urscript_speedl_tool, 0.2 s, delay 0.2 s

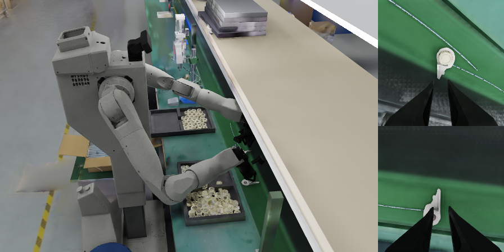R 340 1260 1344, 48 87 13, 26 0 -96, 30. L 356 1251 1627, 5 100 5, -62 -1 79, 28. Camera 1299, 0 56 83, 100 0 0

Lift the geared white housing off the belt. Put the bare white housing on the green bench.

speedl(in_tool([-0.001, -0.008, -0.003, -0.01, 0.01, 0.00]), a=5) # right
rq_move(171) # right
speedl(in_tool([0.003, -0.009, -0.010, 0.00, 0.00, 0.00]), a=5) # left
rq_move(174) # left
